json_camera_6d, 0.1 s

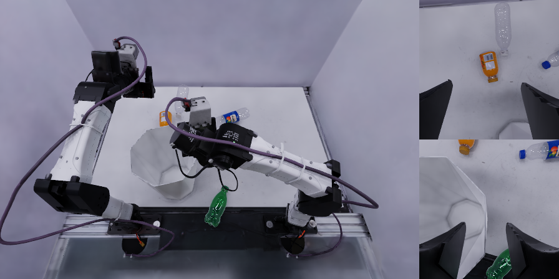R -43 6 618, -25 -33 91, 96 -19 19, 55. L -251 -187 713, 11 -43 89, 99 8 -9, 93. Camera 854, 0 -51 -86
{"right": {"position": [-0.043, 0.006, 0.618], "rotation": [-0.110, -0.923, -0.368, 0.963, -0.191, 0.191], "gripper": 0.055}, "left": {"position": [-0.251, -0.187, 0.713], "rotation": [0.031, -0.898, -0.439, 0.993, 0.076, -0.086], "gripper": 0.093}}

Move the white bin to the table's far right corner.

{"right": {"position": [-0.048, 0.001, 0.613], "rotation": [-0.105, -0.911, -0.399, 0.965, -0.190, 0.180], "gripper": 0.055}, "left": {"position": [-0.257, -0.196, 0.715], "rotation": [0.052, -0.884, -0.465, 0.994, 0.091, -0.061], "gripper": 0.093}}
